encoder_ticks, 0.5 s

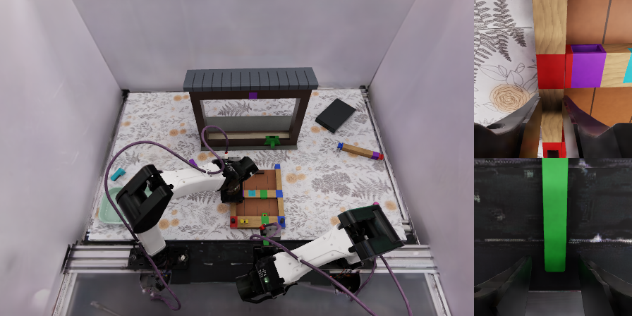R joints 108 97 56 -59 29 111, -27 -52 26, 50 1 -87, 0 -100 -1, 44. L joints -53 99 61 -41 -11 -51, 195 58 27, 26 -3 -97, -1 -100 3, 20. Camera -179 23 949, 51 2 -86, 0 -100 -2
3279,3149,2684,1382,2375,3309,44,1445,3173,2740,1581,1923,1466,20

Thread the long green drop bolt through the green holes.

3279,3152,2687,1377,2369,3312,39,1449,3178,2730,1568,1916,1477,0
